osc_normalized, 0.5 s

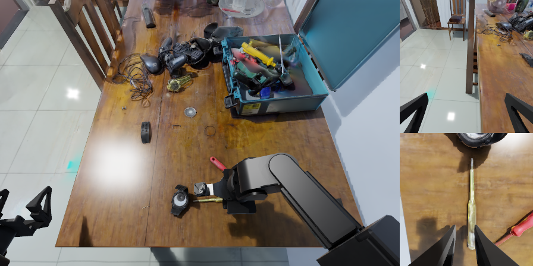R 531 -258 45, -4 19 -98, 100 0 -4, 24. L 557 230 115, 94 1 -35, 2 -100 1, 99. Base. Camera 421 -180 611, 49 -2 -87, -5 -100 0

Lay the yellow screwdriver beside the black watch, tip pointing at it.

[0.048, -0.096, 0.338, 0.135, -0.043, -0.015, 0.48, 0.000, 0.000, 0.000, 0.000, 0.000, 0.000, -0.99, 0.000, 0.000, 0.000]
